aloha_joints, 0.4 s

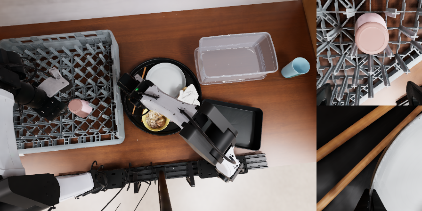R joints 45 125 86 -45 17 7, 339 14 27, 28 -14 -95, 57 -77 28, 3. L joints 18 98 90 -82 0 61, 291 340 194, -1 0 -100, -70 -71 1, 77. Camera 143 3 778, 18 -2 -98, -11 -99 0
[0.308, 1.712, 1.565, -1.434, -0.005, 1.061, 0.82, 0.780, 2.180, 1.505, -0.784, 0.304, 0.122, 0.03]

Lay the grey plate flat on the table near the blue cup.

[0.308, 1.712, 1.565, -1.434, -0.005, 1.061, 0.82, 0.779, 2.210, 1.592, -0.814, 0.307, 0.122, 0.00]
